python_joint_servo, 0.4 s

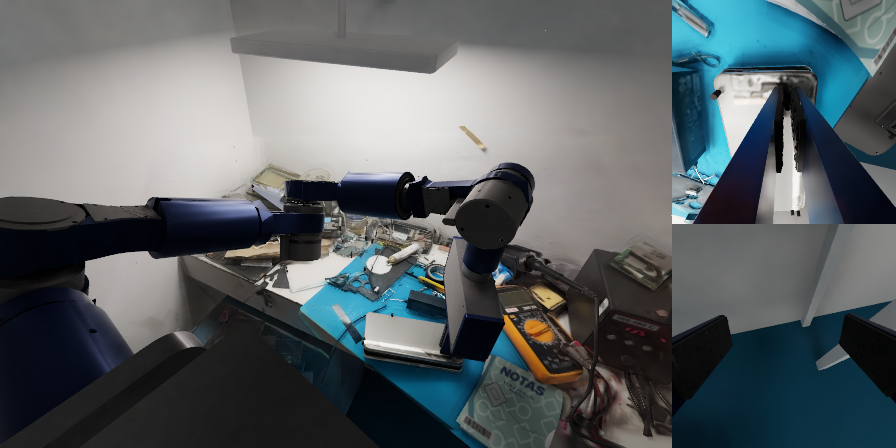R joints -103 78 102 -103 22 44 -13, 570 -401 -213, 75 -2 -66, 0 -100 3, 86. L joints -154 -93 162 -89 -63 107 -25, 448 98 41, -1 0 -100, -86 -51 1, 5. Torso joints 369. Base. Head 41 38. Camera 101 37 526, 59 53 -61, 66 -75 -1
right.servo_j([-1.803, 1.354, 1.780, -1.799, 0.390, 0.766, -0.219])
right.gripper.move(0.086)
left.servo_j([-2.689, -1.631, 2.832, -1.558, -1.103, 1.866, -0.437])
left.gripper.move(0.005)
torso.move(0.369)
base.move(0.000, 0.000, 0.000)
head.move(0.720, 0.660)

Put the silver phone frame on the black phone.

left.servo_j([-2.655, -1.652, 2.792, -1.563, -1.057, 1.907, -0.428])
left.gripper.move(0.025)
head.move(0.718, 0.659)
